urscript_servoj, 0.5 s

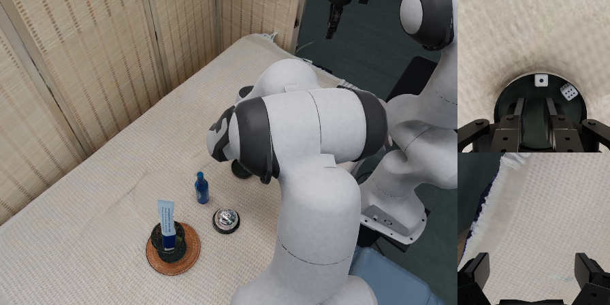R joints -115 -9 78 -124 10 122 64, 437 -551 266, 1 1 -100, -48 88 0, 72. L joints -43 21 3 -135 -2 157 29, 391 -74 29, 1 1 -100, -92 39 0, 17. Camera 24 422 986, 38 -42 -83, -74 -67 1
servoj([-1.9987, -0.1508, 1.3619, -2.1613, 0.1821, 2.1220, 1.1169]) # right
rq_move(39) # right
servoj([-0.7432, 0.3708, 0.0451, -2.3622, -0.0264, 2.7353, 0.5122]) # left
rq_move(205) # left

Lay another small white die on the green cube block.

rq_move(38) # right
servoj([-0.7601, 0.3657, 0.0422, -2.3669, -0.0292, 2.7299, 0.4903]) # left
